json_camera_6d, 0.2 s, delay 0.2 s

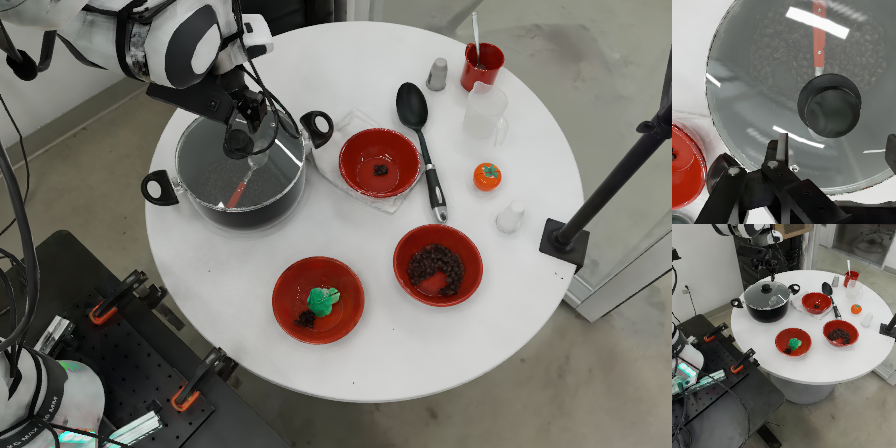R -177 -181 941, 3 45 90, -91 -37 21, 71. Camera 950, 0 -46 -89
{"arm": {"position": [-0.177, -0.181, 0.941], "rotation": [-0.421, 0.817, -0.394, -0.907, -0.367, 0.209], "gripper": 0.071}}

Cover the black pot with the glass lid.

{"arm": {"position": [-0.184, -0.206, 0.873], "rotation": [-0.413, 0.809, -0.418, -0.911, -0.367, 0.190], "gripper": 0.070}}
